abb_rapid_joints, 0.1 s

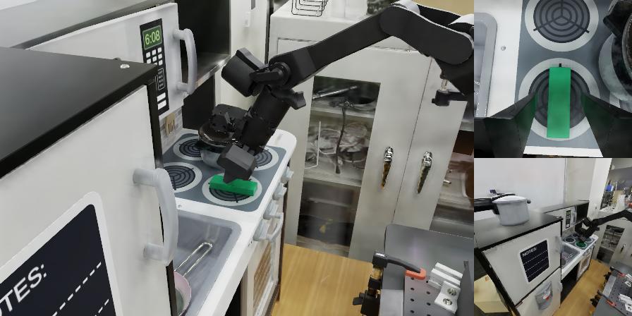R joints -17 124 91 -33 -9 -19, 491 -125 41, 45 3 -89, 6 -100 -1, 50. Camera 237 537 477, 30 -81 -50, -94 -35 0
MoveAbsJ [-17.5,123.8,91.3,-32.6,-9.4,-18.8], vmax, fine, tool0;
g_MoveTo 49.5;

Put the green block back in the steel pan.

MoveAbsJ [-18.6,122.2,91.2,-35.1,-11.3,-18.5], vmax, fine, tool0;
g_MoveTo 49.2;
